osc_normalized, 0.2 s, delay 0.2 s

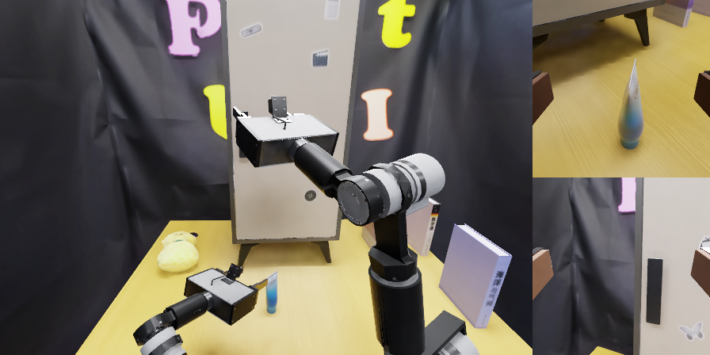R 634 20 611, 87 43 26, 44 -90 0, 74. L 670 39 181, 79 -53 -31, -56 -83 0, 74. Base. Camera 118 1 654, 94 0 -33, 0 -100 0

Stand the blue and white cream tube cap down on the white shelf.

[0.000, 0.000, 0.000, 0.000, 0.000, 0.000, -1.00, 0.014, -0.066, -0.327, -0.007, 0.002, -0.014, -1.00, 0.000, 0.000, 0.000]
